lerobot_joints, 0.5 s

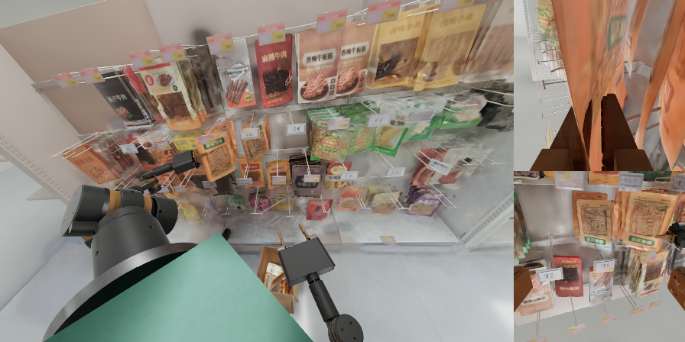R joints 111 -126 43 59 76 -9 -93, 378 270 800, 45 89 5, -89 45 -1, 72. L joints -50 -43 46 -75 10 -66 106, 371 804 920, 94 -34 4, 34 93 -12, 4. Base. Head 49 43. Camera 126 40 1356, 45 64 -62, 73 -66 -16
{"right_j1.pos": 110.6, "right_j2.pos": -125.8, "right_j3.pos": 43.4, "right_j4.pos": 59.0, "right_j5.pos": 76.1, "right_j6.pos": -9.2, "right_j7.pos": -92.5, "right_grip.pos": 100, "left_j1.pos": -50.1, "left_j2.pos": -42.9, "left_j3.pos": 45.6, "left_j4.pos": -75.2, "left_j5.pos": 9.9, "left_j6.pos": -66.0, "left_j7.pos": 106.0, "left_grip.pos": 6, "forward.pos": 0.0, "left.pos": 0.0, "turn_left.pos": 0.0, "pan.pos": 48.7, "tilt.pos": 43.0}

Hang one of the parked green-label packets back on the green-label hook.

{"right_j1.pos": 110.6, "right_j2.pos": -125.8, "right_j3.pos": 43.4, "right_j4.pos": 59.0, "right_j5.pos": 76.2, "right_j6.pos": -9.2, "right_j7.pos": -92.5, "right_grip.pos": 100, "left_j1.pos": -50.8, "left_j2.pos": -32.6, "left_j3.pos": 52.4, "left_j4.pos": -58.6, "left_j5.pos": 5.3, "left_j6.pos": -86.6, "left_j7.pos": 100.8, "left_grip.pos": 0, "forward.pos": 0.0, "left.pos": 0.0, "turn_left.pos": 0.0, "pan.pos": 48.7, "tilt.pos": 43.1}
